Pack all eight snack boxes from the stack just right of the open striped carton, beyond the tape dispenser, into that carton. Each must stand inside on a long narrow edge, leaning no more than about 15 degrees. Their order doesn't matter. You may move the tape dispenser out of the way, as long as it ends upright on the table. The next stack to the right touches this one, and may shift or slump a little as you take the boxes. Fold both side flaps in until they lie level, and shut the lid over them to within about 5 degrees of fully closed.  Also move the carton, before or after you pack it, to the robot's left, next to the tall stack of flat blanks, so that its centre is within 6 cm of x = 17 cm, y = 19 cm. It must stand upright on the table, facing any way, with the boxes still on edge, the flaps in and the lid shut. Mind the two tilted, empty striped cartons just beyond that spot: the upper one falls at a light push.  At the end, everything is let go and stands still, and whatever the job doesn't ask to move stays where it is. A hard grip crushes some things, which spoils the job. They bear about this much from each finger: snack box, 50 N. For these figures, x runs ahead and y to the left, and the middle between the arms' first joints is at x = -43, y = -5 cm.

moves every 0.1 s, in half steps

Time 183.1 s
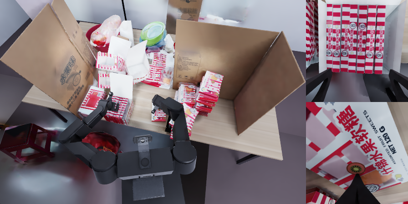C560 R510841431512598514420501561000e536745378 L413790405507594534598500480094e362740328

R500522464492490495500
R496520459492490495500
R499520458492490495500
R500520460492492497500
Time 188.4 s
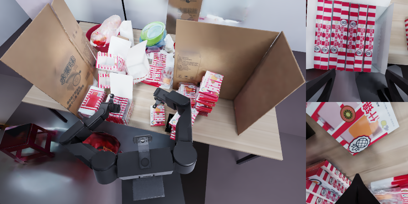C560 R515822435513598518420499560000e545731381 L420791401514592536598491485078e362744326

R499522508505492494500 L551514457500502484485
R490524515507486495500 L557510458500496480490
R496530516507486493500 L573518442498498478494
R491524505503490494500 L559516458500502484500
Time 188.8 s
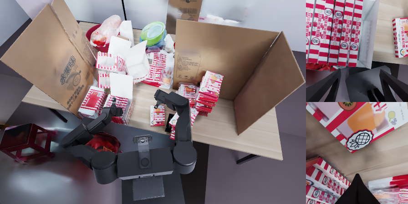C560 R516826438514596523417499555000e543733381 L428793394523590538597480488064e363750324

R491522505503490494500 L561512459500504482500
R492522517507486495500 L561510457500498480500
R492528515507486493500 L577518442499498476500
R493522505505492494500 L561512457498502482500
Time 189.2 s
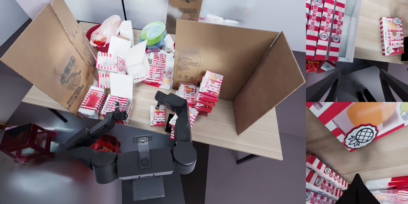C560 R518830442516595528414499550000e540735381 L439795387533586540594469490064e365757321

R489522507505490494500 L557510458500502484500
R488524515507486495500 L557508458502496480500
R492530515507486493500 L577516440499500476500
R491524505504492496500 L559512454496502481500
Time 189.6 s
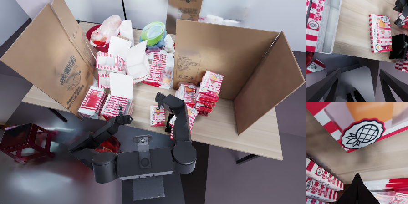C560 R519834445516593533410500544000e537739380 L448796380541581542590458492064e369765318

R490524499502496496500 L553508460500500482500
R486528500502494498500 L555510460502494480500
R486536500502492496500 L575520438497498475500
R485544492 L577526442499498472500e548582447
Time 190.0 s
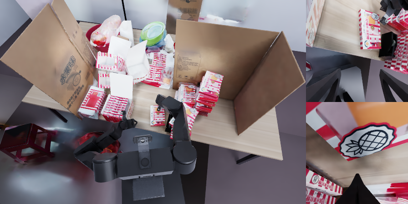C560 R519840445516592535410500543000e534743379 L458798374550574545584447495064e374775313

R485546490 L566530451501496472500e548580431
R485538492 L549536459496494477500
R480520482494496497500 L542544470498494478500
R475504473490494497500 L534556480501492476500
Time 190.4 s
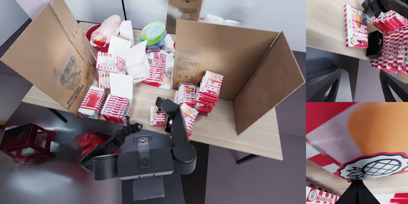C560 R520846443518593533410502543000e530747378 L469803368561562550574433493064e381787302

R469498472490492499500 L525574475492492481500
R461500468490490501500 L514584483490492485500
R460502463490490501500 L510580497496492483500
R462502462488490501500 L507598495492490485500
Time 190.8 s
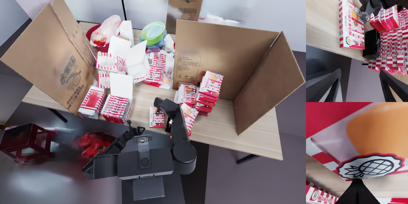C560 R516845439518594529409505541000e530746378 L473814367567552553564423494064e385792291

R468502462488490501500 L505606491490492485500
R472502463488492499500e508500501 L505602494492490485500
R472504461486492500500 L502604496492490485500e537526460
R471506471491494505500 L501578492491494491500e530520469
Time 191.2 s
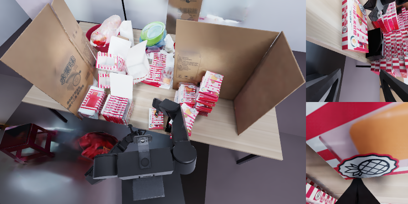C560 R514845434520595524408510538000e531745378 L475828367571544554554416497064e389796285

R472506461488494503500 L495550491490494499500
R466508448484492502500 L495518493
R458508441482490502500 L497510494
R459506439482490500500 L499510492
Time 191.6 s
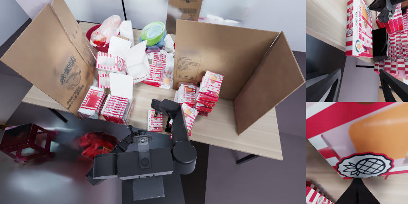C560 R511845428520597516408513536000e532745379 L475831367571545555554416499064e391797283

R460506441482488498500 L499512492
R458506441482488500500 L501510492
R458506441482488500500 L500508496
R453506436482486500500
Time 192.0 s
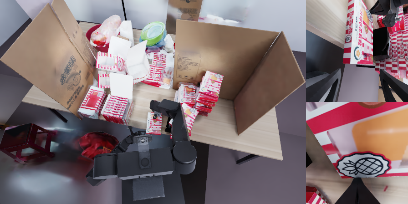C560 R509845420521598507407518533000e531744379 L475832366570546554554416500064e391797283

R449506436482486500500
R445504437482486500500
R456502459488488501500
R466500476494490501500e492506497
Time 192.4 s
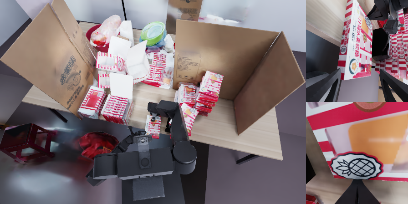C560 R505846413523597499406522527000e529743379 L475832366570546554554416500064e391797283

R479470494498494502500e509486505
R474444495497496506500
R480448500500494504500
R492436517503506506500
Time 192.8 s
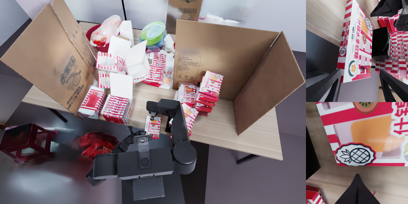C560 R503839412522598498406522527000e531739380 L475832366570546554554416500064e391797282

R501434510499518510500
R503424512498526514500
R506416523502530516500
R502418522502532518500
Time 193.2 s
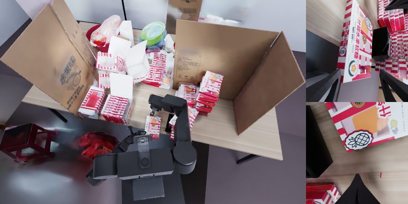C560 R506826415514599493413515547000e541734381 L475833366570546554554416500064e391797282

R502422516500532518500
R502422516500532518500e550470500
R500420518500532518500e551470498
R506442523505516507500
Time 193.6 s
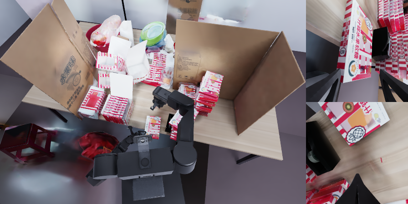C560 R508813417502599490425508565000e552731380 L475833366570546554554416500064e391797282

R500450516503516510500
R503454510501520508500
R502452514500522514500e531486495
R505478507499514510500e516474500
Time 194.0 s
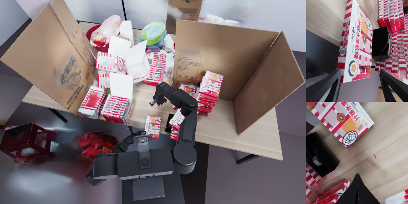C560 R508805418493599489433503574000e557730379 L475833366570546554554416500064e391797282

R523482515502510496500
R512470515502512500500
R504470515502512504500
R505476511501510506500e508466501
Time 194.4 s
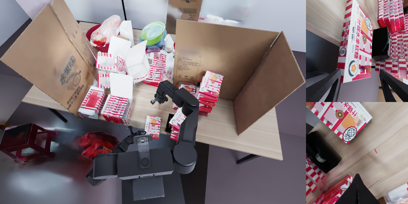C560 R509802419490599490439502579000e559728379 L475833366570546554554416500064e391797282

R507480509502510504500e506454503
R523476513505506494500
R511476509502506500500
R506484505500506500500
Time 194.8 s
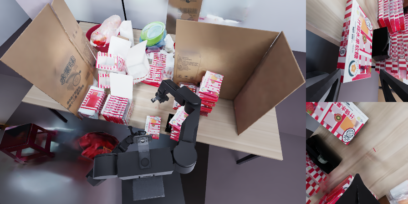C560 R510799420488599490444502583000e561723379 L475833366570546554554416500064e391797282

R505488507e496468502
R505490509e496470502
R509488507
R500492502
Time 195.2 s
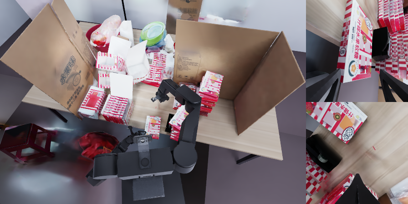C560 R511798421489599491445501584000e560720379 L475833366570546554554416500064e391797282

R500494502
R500494502
R500494502
R500494502
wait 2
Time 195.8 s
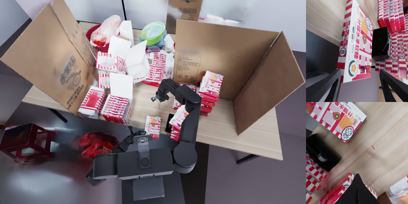C560 R511797421489599492445501584000e560719379 L475833366570546554554416500064e391797283

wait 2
L502524516500506500500
L506550533500514500500
L501564546498514504500
L502554553500510504500
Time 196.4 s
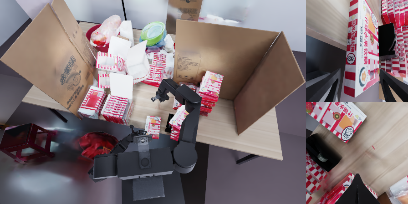C560 R511797421489599492445501584000e560719379 L476841371575545549553416495064e393798289

L511550544500510502500
L523534525498508502500
L527514513
L536492504
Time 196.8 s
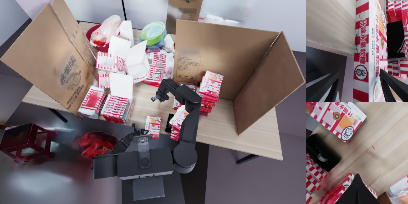C560 R511797421489599492445501584000e560719379 L480847374577546545553416496064e398799295

L544488503
L534484504
L520486504
L507468507504502500495
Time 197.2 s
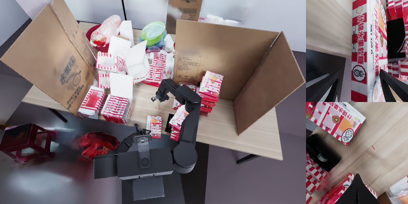C560 R511797421489599492445501584000e560719379 L485847373576547545554416497063e400800295

L509450505504502502495e498500496
L519428506506504499485e501502494
L525414507509502495485
L542410499507502495487
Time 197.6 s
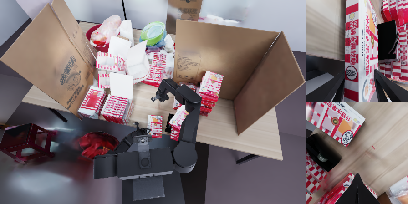C560 R511797421489599492445501584000e560719379 L486838374575549545556417497043e401801295

L555402494507502495495
L545424497509504495485
L528452497509506493485
L508484499504502498485
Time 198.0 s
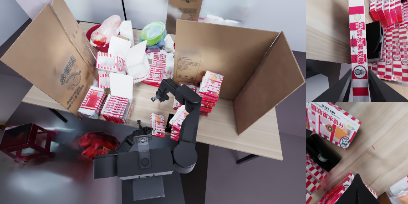C560 R511797421489599492445501584000e560719379 L492829373576546545554416495026e403802295

L504492500504502500485
L506492501504502500492
L506494501502502500492
L490466503502502502492
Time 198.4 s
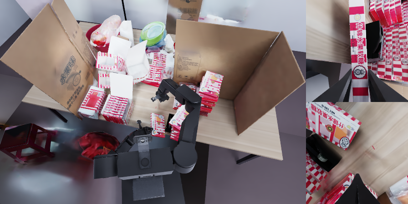C560 R511797421489599492445501583000e560719379 L492829373576547545554416496025e402801296

L477436506
L458408519511504511490
L438390535518506522490
L430378551523506531490
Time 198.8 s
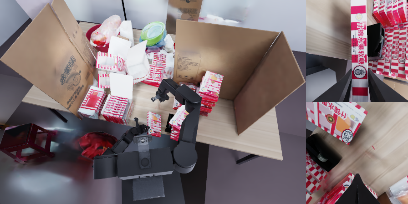C560 R511797421489599492445501583000e560719379 L483819375570558543565424497025e397798300

L436374549523508533490e449450577
L441380540521512532490e453442579
L441384538521510532490
L433388541522510537490
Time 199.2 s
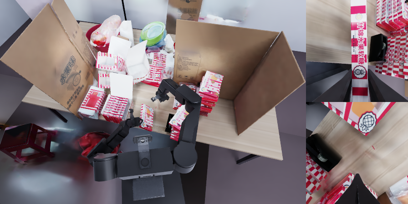C560 R511797421489599492445501583000e560719379 L470801382556570544581442488025e388786315

L433388541520510536490
L433392539518508538490
L433394537518508538490
L432400537518508536490
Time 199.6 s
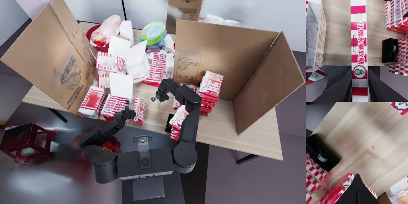C560 R511797421489599492445501583000e560719379 L457784389539580546592466480025e379768329

L426406536518506536490
L422436530519504532490
L425460526517502526490
L430484516512498521490
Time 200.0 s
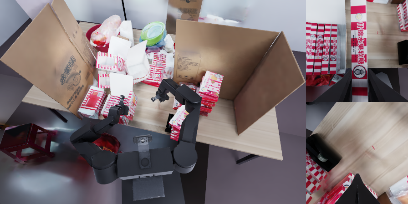C560 R511797421489599492445501583000e560719379 L444775394525581552596486475025e371754331

L440488515510498515490e462452480
L448492516511498511490e466458480
L448496512507496511490
L456496511507496509490
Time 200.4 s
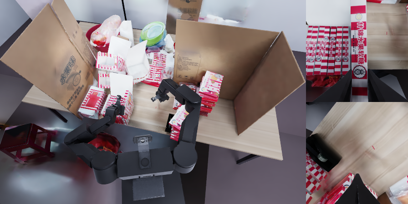C560 R511797421489599492445501583000e560719379 L437776396520580556597493475025e366749328

L465496510507498507490
L467498506505498507490
L469500505503496506490
L471500505503496506490
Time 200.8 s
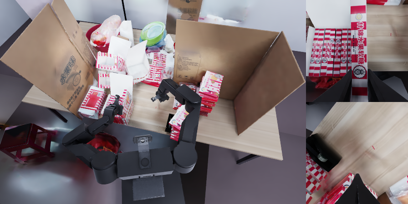C560 R511797421489599492445501583000e560719379 L433775397518579558597496475025e364748326

L471502505503498506490
L470504503503498506490
L474502501502496504490
L482502500
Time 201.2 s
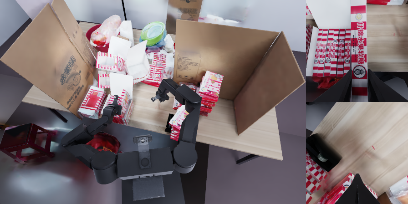C560 R511797421489599492445501583000e560719379 L431776398517579559597498475025e363747325

L488498501
L488498501
L488498501
L488498501
L490498501
L494498501
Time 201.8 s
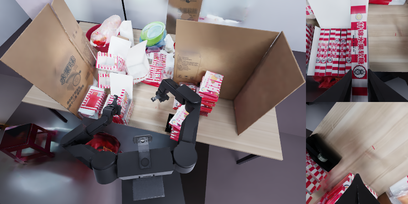C560 R511797421489599492445501583000e560719379 L430776398516579559597499476025e362747324

hold
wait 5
L499510506496500504490
L501520512491500505490
L508522517491500505490
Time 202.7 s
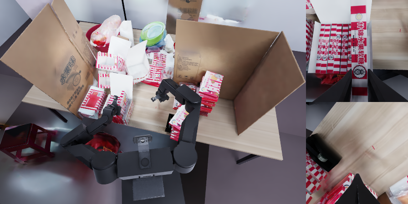C560 R511797421489599492445501583000e560719379 L427780398512582556597501477024e363747325

L518512518496500504490
L537502510
L544500505
L548494499
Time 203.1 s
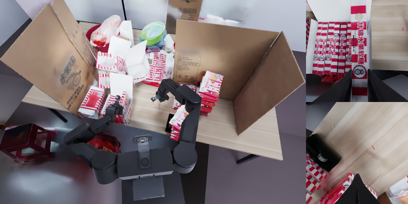C560 R511797421489599492445501583000e560719379 L431783399509583554598503479024e366748329

L553490496502504496490
L532492500502506496490
L514496502502508498490e498490504
L504510500e496494498
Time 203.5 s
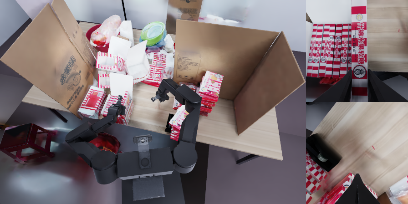C560 R511797421489599492445501583000e560719379 L434784399511583555597502477024e367749331

L500518500
L502518500
L499516494
L500514486
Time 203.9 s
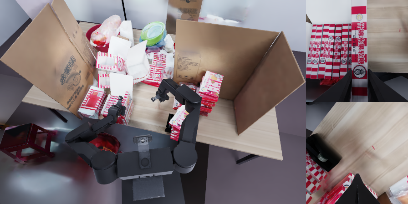C560 R511797421489599492445501583000e560719379 L434785400511582556597503477024e367749331

L501512492496500500490
L504514498494502499490
L508516501492502499490
L508518505490500501490
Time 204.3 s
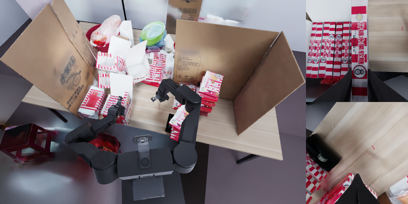C560 R511797421489599492445501583000e560719379 L433787400510583555597503477024e367749330

L509516505492500501490
L512514501492500499490
L510506499
L510502499
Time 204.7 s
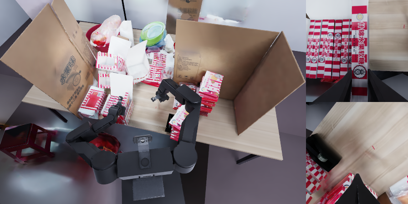C560 R511797421489599492445501583000e560719379 L433789400510585553597503477024e368750331

L510502499
L510502499
L510500499
L508500499
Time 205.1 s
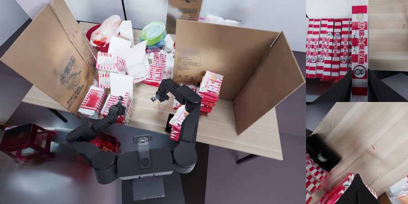C560 R511797421489599492445501583000e560719379 L434789400510585551597502477024e368750332

L508500499
L506498499
L504498498
hold
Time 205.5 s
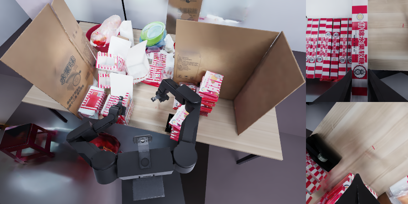C560 R511797421489599492445501583000e560719379 L434789400510585551597502477024e369750332

hold
L502518504498502502490
L501540510494500501490
L497558512494498503490
L491562511496498504490
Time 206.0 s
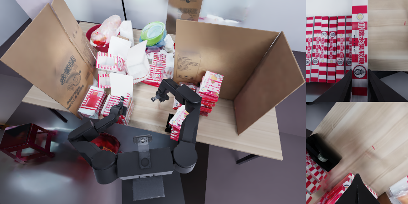C560 R511797421489599492445501583000e560719379 L435795402510587549597502475024e370751333

L488570503495498506490
L485570504497496506490
L490564503497498506490
L490558501498498504490
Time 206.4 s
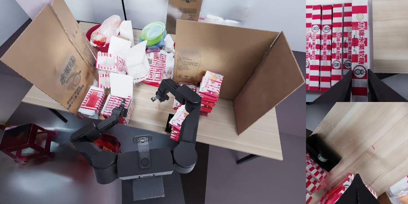C560 R511797421489599492445501583000e560719379 L434806403508588547597504475024e372755333

L490548501
L490542501498496502490
L492538499496496498490
L494536499496498496490e504528484
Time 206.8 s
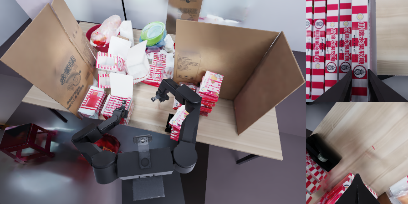C560 R511797421489599492445501583000e560719379 L434812403509588546597503475024e373758332

L492528497
L494516499
L496508500500498500514
L494508499
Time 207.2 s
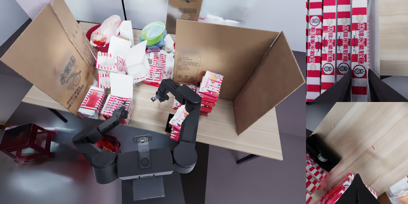C560 R511797421489599492445501583000e560719379 L434813403510588546597502476030e374760331

L494508499
L492510497500498502493
L494510497500498502491
L496510496498498500494
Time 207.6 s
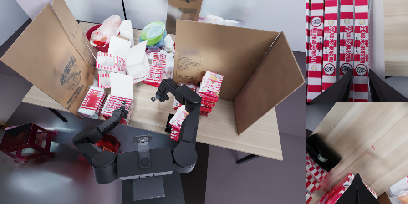C560 R511797421489599492445501583000e560719379 L434813404510588546597502476027e374760331

L496508496
L498508496
L498508496
L498508496
L498506496
L498484496
L498462498
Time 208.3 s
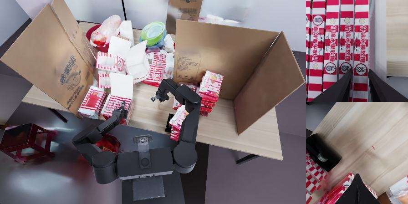C560 R511797421489599492445501583000e560719379 L433813403509589545597502478027e373760331

L502426498
L503392506506504499500
L484376518506506499540
L462386518500504498540
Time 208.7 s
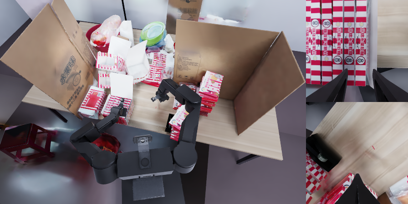C560 R511797421489599492445501583000e560719379 L432802402509592539597500476050e371754332

L450418517500500502540
L456442515502500502535
L471460509500500500523
L470462513500498500510
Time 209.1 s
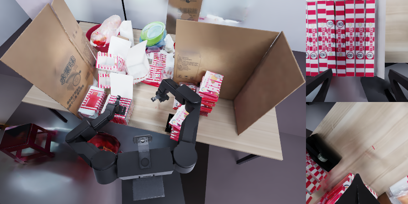C560 R511797421489599492445501583000e560719379 L426796401509593535597500475093e367749331

L468464515
L470464517504498500500
L474466513e484456502
L474464515502498500500e485452504
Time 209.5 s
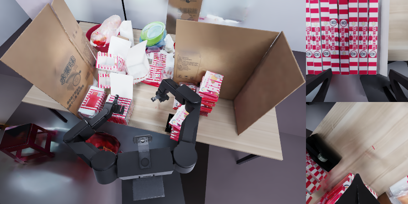C560 R511797421489599492445501583000e560719379 L423794402510594533597498475093e366746330

L468464515501498506500
L477474509
L487476509
L489476509
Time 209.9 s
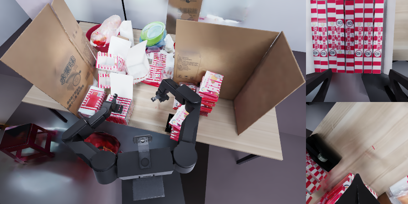C560 R511797421489599492445501583000e560719379 L421793403509594532597499476093e365743330

L489476509
L489476509
L491476509
L493480505
L500490502
